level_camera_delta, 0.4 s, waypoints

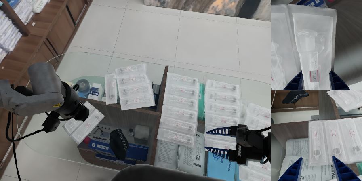R 255 639 102, -79 58 21, 26 0 96, 47. L -218 709 225, 6 100 7, -76 0 65, 36. Camera 730, 0 91 41, 100 0 0

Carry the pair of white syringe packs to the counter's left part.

R501500501500501500498 L501504500500500500515
